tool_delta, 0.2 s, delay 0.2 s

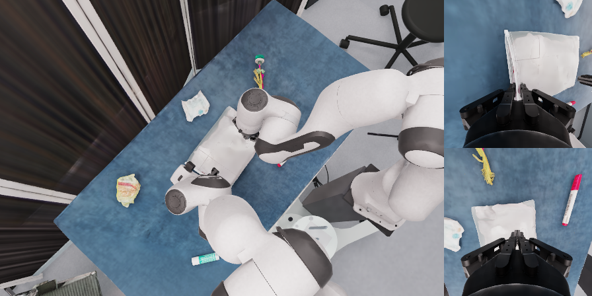R 86 1132 335, 0 100 0, 75 0 -66, 1. L -40 1180 182, 27 91 33, 60 -42 68, 10. Camera 1210, 0 97 25, 100 0 0

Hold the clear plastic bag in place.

R499497517500500500499 L490515503500495506490
